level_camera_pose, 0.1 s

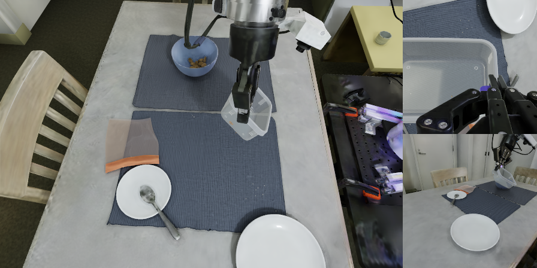R 81 374 233, 0 88 -47, -35 -45 -83, 5. Camera 595, 0 89 46, 100 0 0
R520594308500588453465455417005

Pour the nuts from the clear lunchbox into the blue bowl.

R517604303523587457456470415000
